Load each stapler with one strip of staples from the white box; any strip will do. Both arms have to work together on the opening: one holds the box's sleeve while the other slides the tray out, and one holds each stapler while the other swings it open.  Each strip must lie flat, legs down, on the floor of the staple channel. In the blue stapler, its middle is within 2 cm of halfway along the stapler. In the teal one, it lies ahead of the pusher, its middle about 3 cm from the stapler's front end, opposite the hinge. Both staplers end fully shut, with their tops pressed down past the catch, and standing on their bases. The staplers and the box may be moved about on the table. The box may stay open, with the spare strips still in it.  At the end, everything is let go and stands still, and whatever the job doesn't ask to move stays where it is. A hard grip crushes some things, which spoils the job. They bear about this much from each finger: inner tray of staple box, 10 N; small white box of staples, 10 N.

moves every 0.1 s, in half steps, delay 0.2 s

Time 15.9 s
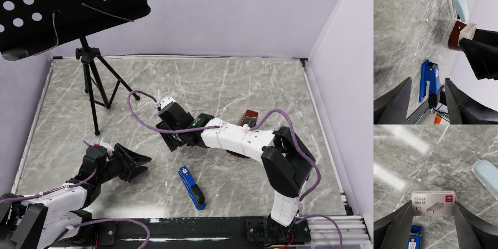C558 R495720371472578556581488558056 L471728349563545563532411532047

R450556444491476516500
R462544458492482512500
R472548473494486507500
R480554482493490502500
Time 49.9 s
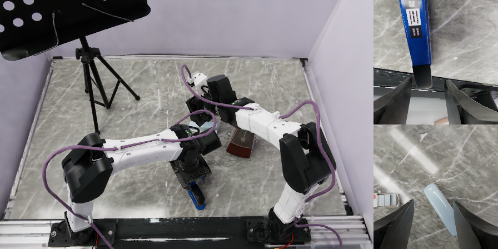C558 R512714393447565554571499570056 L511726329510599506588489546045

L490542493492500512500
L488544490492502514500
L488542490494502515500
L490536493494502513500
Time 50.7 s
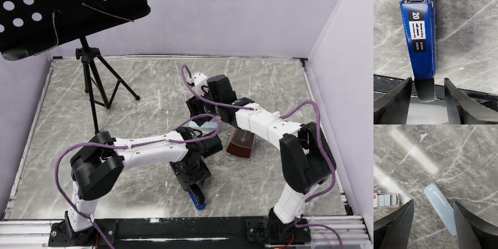C558 R512714393447565554571499570056 L511731329505600503589494546045

L492520493496502507495
L492518493496502507494
L493514496496500505494
L493508496499500504495
L495502496499500502494
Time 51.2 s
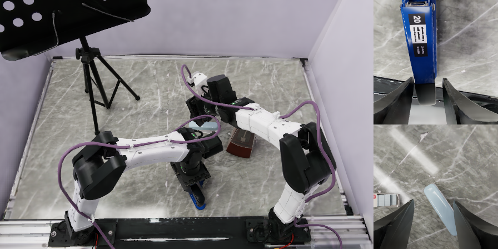C558 R512714393447565554571499570056 L510732329503600502589496546040

L495502496499500502494
L497502497499500502495
L497502497499500502494
L496500499499500502494
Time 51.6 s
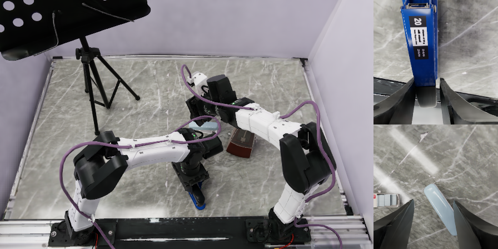C558 R512714393447565554571499570056 L510733329502600502589497546032

L498500499500500500494
L498500499500500500494
L498500499500500500494
L498500499500500500495
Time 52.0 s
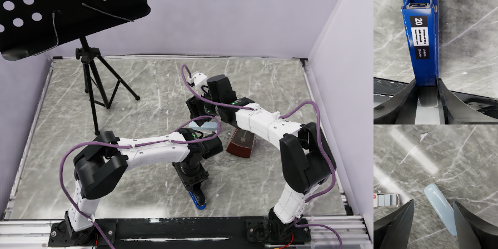C558 R512714393447565554571499570056 L510733329502600502589497546025

L498500499500500500495
L498500499500500500507
L498500499
L498500499
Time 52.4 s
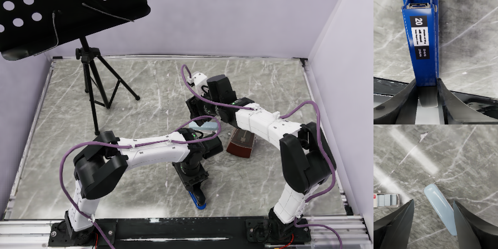C558 R512714393447565554571499570056 L510733329502600502589497546025

hold
L476496505500488500500
L451492513500474500500
R494496471501496502500 L433492516500466500500
R488492442501492504500 L425494522499460502500
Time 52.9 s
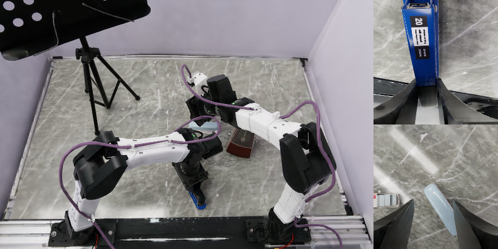C558 R512714393447565554571499570056 L510733329503600502589497546025

R484492418502488507500 L433492529500460500500
R480498403502486507500 L442490529502460499500
R481506401504486507500 L442490529504460499500
R484516406502488507500 L442490529504460499500
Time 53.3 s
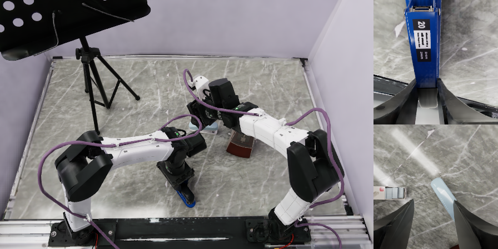C558 R512711386445563554569499572056 L499734330501600500579499561025

R487520407502488507500 L439490530504460499500
R487520409504488509500 L439490532504460499500
R488522411504490507500 L441490531504460499500
R488526411504490507500 L439494530506460500500
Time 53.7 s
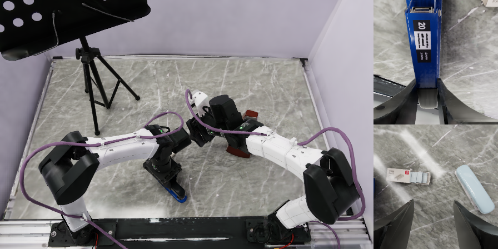C558 R510711370438560550563500578056 L489734332501600499567500574025

R488526413504490507500 L439498530506460500500
R489530416504492507500 L437502530506462500500
R486536417502492507500 L455500525506472500500
R482538420504492507500 L474500519506482502500
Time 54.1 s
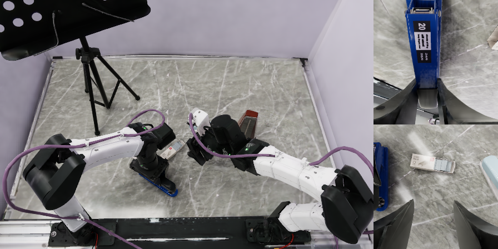C558 R508713356432557547557500582056 L480734335501600500552500585025

R480542424504494507500 L490500514506492502500
R471548429504494507500 L495500511504494501500
R463548439504496507500 L493500510503494503500
R460544451504498507500 L493500510503494503500
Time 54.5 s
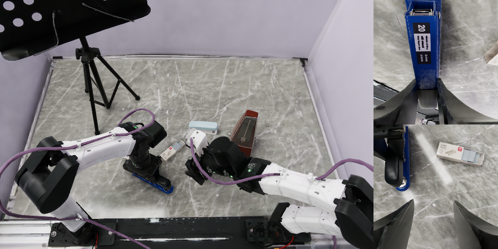C558 R506717341427554542550501587056 L477734336502600500546499589025

R469540470503502505500 L493500510503494503500
R471540485503502505500 L493500510503496503500
R472538496 L493500508
R470538497503502503500 L496500505
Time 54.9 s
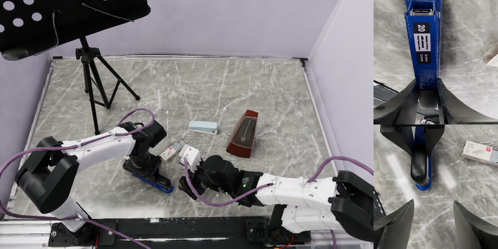C558 R500721333423550539545501589056 L476734337502600500544499590025

R472538496501500502500 L497498503
R478532496 L497500503
R482528497501500502500 L499498504
R485528496 L499500504
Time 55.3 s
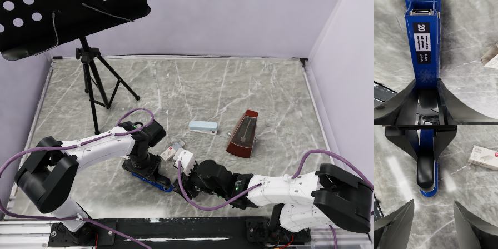C558 R495724332422548539545500589056 L476734337502600500544499590025

R485530494502498501500 L499500504
R485532494 L499500504
R489528495
R493526496
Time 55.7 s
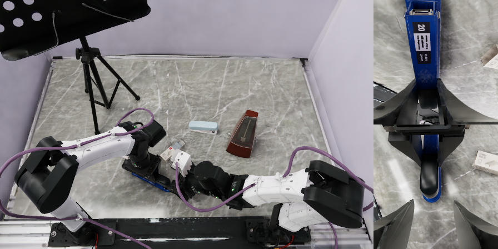C558 R493725332420547539544501590056 L476734337501600501544499590025

R499522498
R501520498
R501522496
R501524496
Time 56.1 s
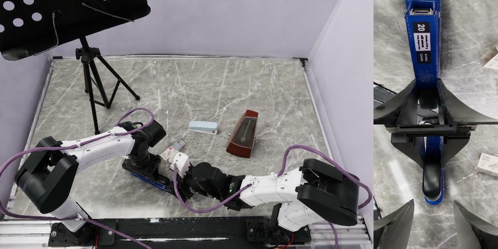C558 R491726332420545538543501590056 L476734337501600501544498590025

R503522497
R505516497
R506508500
R504504499
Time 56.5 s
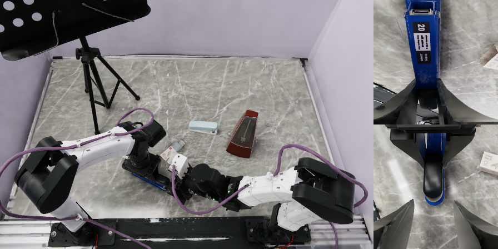C558 R491728331420546539544500590056 L476734337501600501544498590025

hold
hold
hold
hold
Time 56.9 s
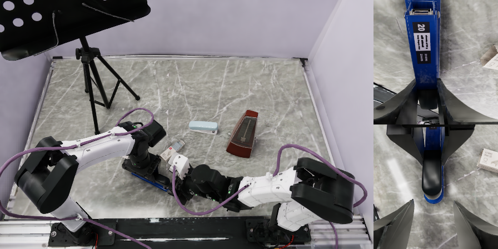C558 R491728331421547539544500590056 L476734337501600501544498590025

R488516505
R479528508
R472536511
R474520509
R468500511504500507500
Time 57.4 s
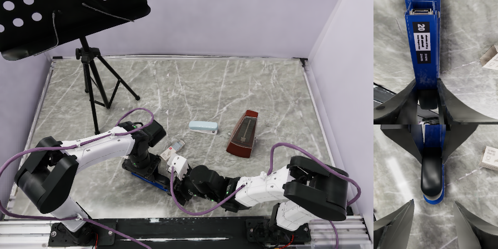C558 R491733332422549539544500590056 L476734337501600502544498590025

R465488515505500512500
R463490514504500509500
R465492515504500509500
R465490515504500507500
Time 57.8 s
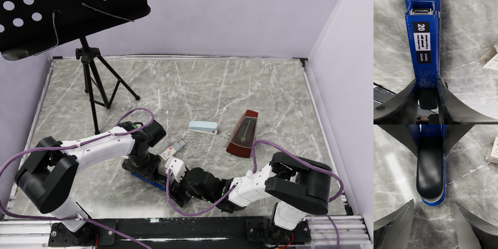C558 R490738332423550538544500590056 L476734337501600502544498590025

R467496513502500507500
R469500512
R474502509
R482502505
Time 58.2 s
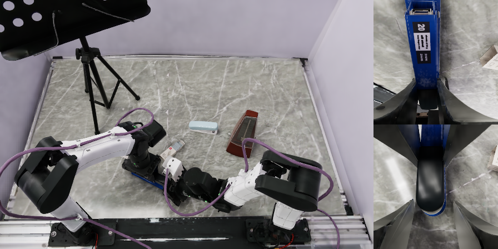C558 R486738333421547539545500590056 L476734337501600502544498590025

R489502503
R491502502
R491502502
R491502502
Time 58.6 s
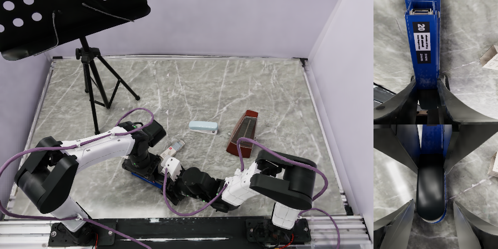C558 R485738334420545540545500589056 L476734337501600502544498590025

R491502502
R496502501499500498466
R498502499499500498466
R501502498499500498475
R501502498499500498488
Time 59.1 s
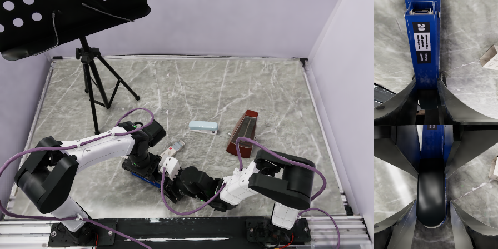C558 R484738335421546540545500589041 L476734338501600502544498590025

R501502498501500498488
R502502499500500500488
hold
hold
